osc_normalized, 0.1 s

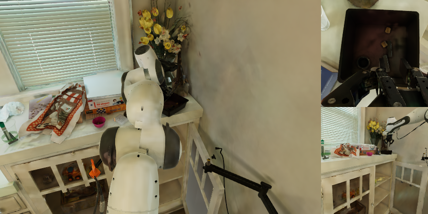R 655 -570 121, 15 -47 -87, -97 -23 -4, 29. Camera -123 -2 718, 67 -46 -58, -57 -82 0

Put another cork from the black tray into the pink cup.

[0.016, -0.060, -0.031, -0.066, 0.012, 0.022, 0.34]
